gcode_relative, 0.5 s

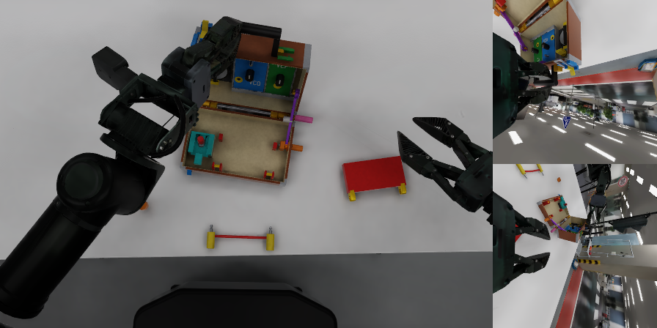R 492 -287 147, 69 61 -39, 65 -76 -3, 36. L 640 8 193, 77 -53 -35, 37 -7 93, 18. Camera 303 -1 843, 17 -1 -98, 2 -100 2

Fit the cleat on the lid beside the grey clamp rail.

T1 G91 G1 X-44.0 Y-51.1 Z-23.4 A-1.0 B0.9 C-13.5 S40.4
T2 G91 G1 X0.8 Y-0.5 Z1.0 A0.0 B0.0 C0.0 S0.0
